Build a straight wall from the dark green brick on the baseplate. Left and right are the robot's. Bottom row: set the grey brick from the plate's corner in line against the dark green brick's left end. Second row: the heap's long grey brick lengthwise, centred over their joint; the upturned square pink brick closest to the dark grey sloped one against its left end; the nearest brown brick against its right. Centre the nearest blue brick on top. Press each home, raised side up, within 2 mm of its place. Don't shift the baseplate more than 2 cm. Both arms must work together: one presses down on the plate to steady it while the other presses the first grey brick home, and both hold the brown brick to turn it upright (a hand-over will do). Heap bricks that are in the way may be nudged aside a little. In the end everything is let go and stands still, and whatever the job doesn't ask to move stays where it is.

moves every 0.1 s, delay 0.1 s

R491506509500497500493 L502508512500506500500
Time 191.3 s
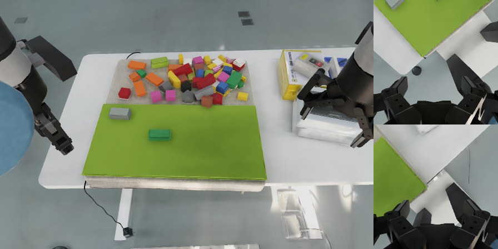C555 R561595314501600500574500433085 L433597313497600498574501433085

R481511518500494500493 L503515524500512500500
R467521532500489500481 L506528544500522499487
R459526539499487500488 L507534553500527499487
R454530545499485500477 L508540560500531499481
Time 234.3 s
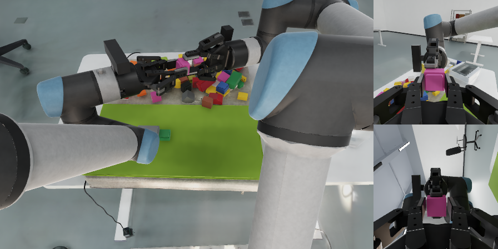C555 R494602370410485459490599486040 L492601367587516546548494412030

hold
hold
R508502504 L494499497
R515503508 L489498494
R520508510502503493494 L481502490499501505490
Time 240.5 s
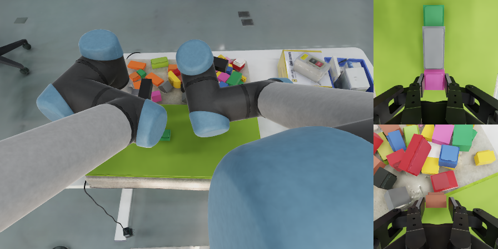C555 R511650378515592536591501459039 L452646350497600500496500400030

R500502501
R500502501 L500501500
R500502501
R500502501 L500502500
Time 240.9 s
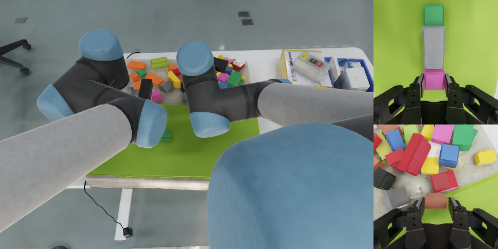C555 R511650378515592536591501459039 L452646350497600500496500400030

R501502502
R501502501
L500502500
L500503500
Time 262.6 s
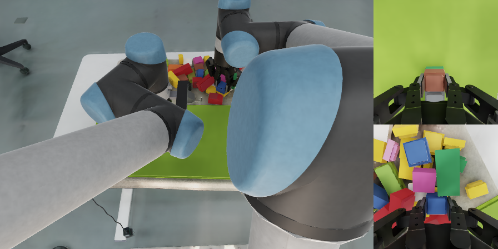C555 R525650395500600500582500442030 L476648350500600500496500400033

R500490500 L500500499500500500508
R500473500 L500491500
R500458500 L500483500
R486452489501507500490 L496470500
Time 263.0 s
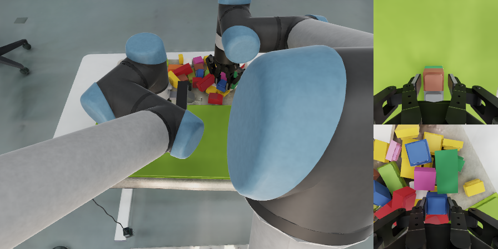C555 R525645395500600499582500442030 L476647349499600500496500400044

R472456479501513500490 L492463500
R455472466501521500490 L468466499
R449486460501524500490 L447476497
R444496456501527500490 L431483495
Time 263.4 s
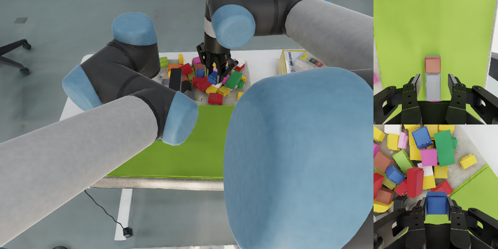C555 R514633387500600499570500429030 L469636349499600499496499400044

R444496456501527500490 L431484494
R444496456500527500490 L431484494
R444496455500527500490 L431485494
R444497455500527500490 L431485494
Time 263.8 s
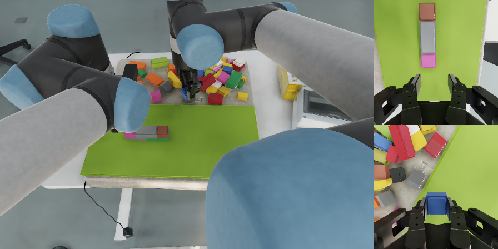C555 R493632372500600499542499409030 L444631347500600500496500400044

R444497455501527500490 L431486494
R444498456501528500490 L432485495
R445499456501528500490 L432484495
R462508469500519500490 L448487496
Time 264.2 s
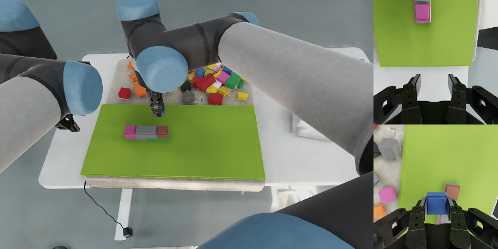C555 R472632356500600499509499400030 L419627345500600499496499400044

R479517482500509500490 L463490497
R494518494 L485495500
R497514496 L493496501
R500507498 L500498501
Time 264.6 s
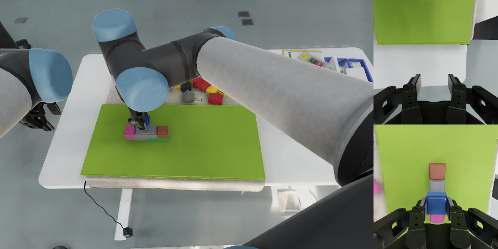C555 R464637350500600500497500400030 L407624345500600500496500400044

R500504499 L500498501
R500502499 L500498501
R500502499 L500498501
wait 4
R501503499500501501490
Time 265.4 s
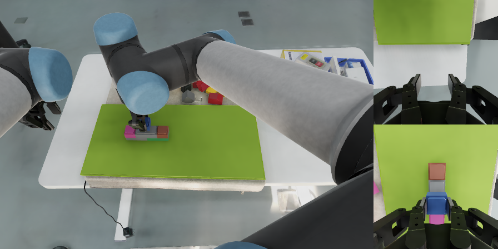C555 R464638350500600499497499400030 L407624345500600500496500400044

R501507498500501502490
R501508499
R500506500
R501504501
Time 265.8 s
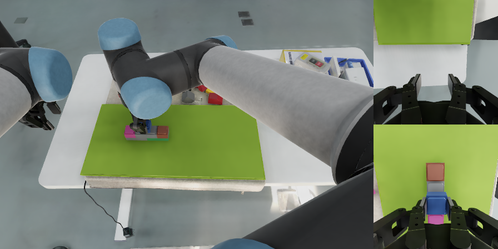C555 R464641350499600499496499400030 L407624345500600500496500400044

R501504500
R501503500
R500503500
R500503500
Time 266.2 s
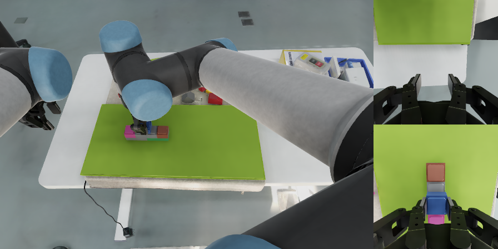C555 R464642350498600500496500400030 L407624345500600500496500400044

R500503500
R501503500
R501502500
hold
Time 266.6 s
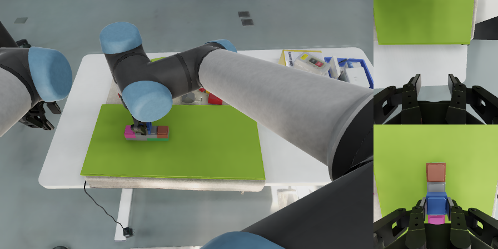C555 R464643350498600500496500400030 L407624345500600500496500400044

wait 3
R500502500
R500502500
R501502499
R501502499
hold
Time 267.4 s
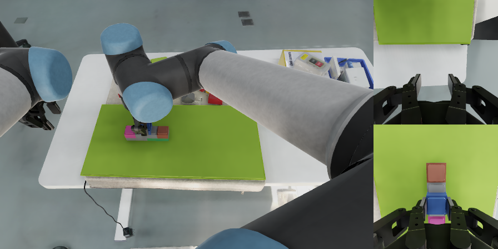C555 R464643350499600499496499400030 L407624345500600500496500400044

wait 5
R500501500
R501501499
R501502499
R501502499
R501502499
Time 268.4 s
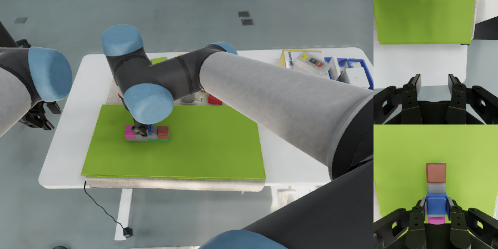C555 R464644350498600500496500400030 L407624345500600500496500400044

R501502499
R501502499
R501502499
R501502499
R501502499
R501502499
R501502499
R501502499
R501502499
R501502499
R501502499
R501502499
R501501499500500500514
R501501499500500500514
R501501499500500500514
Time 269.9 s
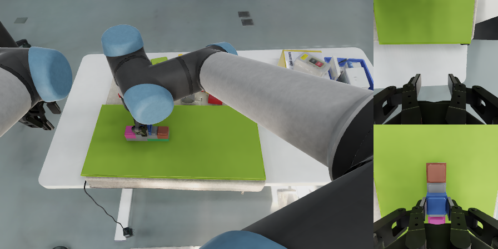C555 R465644350498600500496500400033 L407624345500600500496500400044

R501500500500500500508
R500492500
R500484500
R504470501
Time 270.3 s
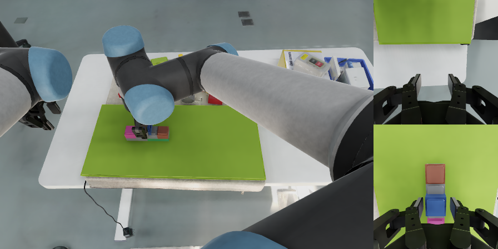C555 R465643349498600499496499400044 L407624345500600500496500400044

R507460502
R524453502
R537452501
R536461501
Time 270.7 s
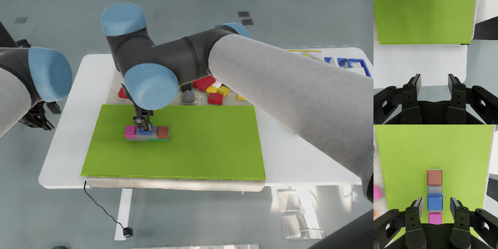C555 R470631349499600499496499400044 L407624345500600500496500400044

R524472501
R510485501
R504491501
R500495501
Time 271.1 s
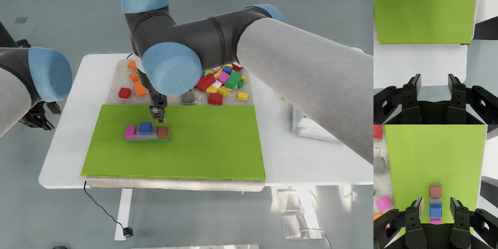C555 R479623349499600499496499400044 L407624345500600500496500400044

R499495501
R499495501
R499495501
R500496501
R499497501
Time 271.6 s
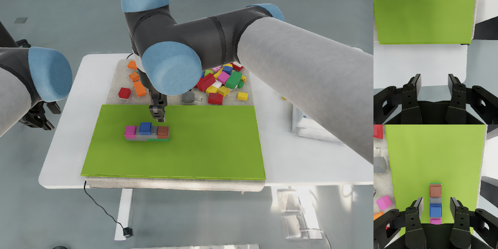C555 R479623349498600499496499400044 L407624345500600500496500400044

R499498501
hold
hold
hold
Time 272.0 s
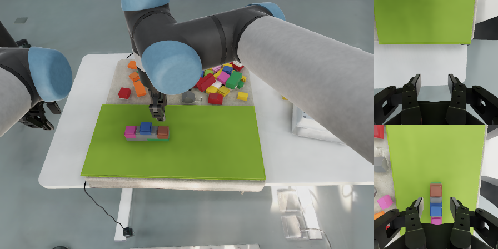C555 R479622349498600500496500400044 L407624345500600500496500400044

hold
hold
hold
hold
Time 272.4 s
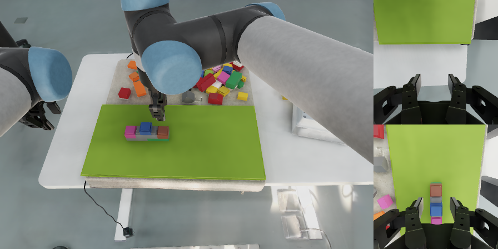C555 R479622349498600500496500400044 L407624345500600500496500400044

hold
hold
hold
hold
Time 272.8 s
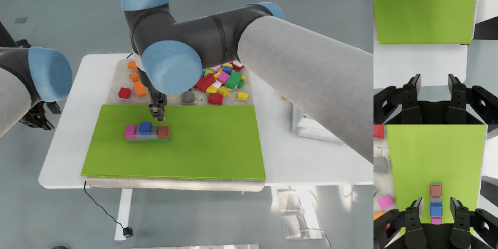C555 R479622349498600500496500400044 L407624345500600500496500400044

hold
hold
hold
hold
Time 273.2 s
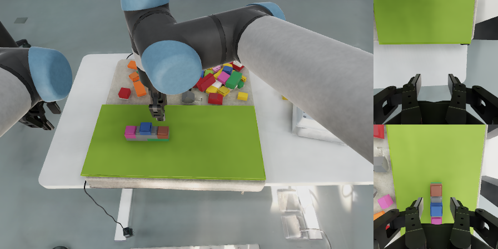C555 R479622349498600500496500400044 L407624345500600500496500400044

done
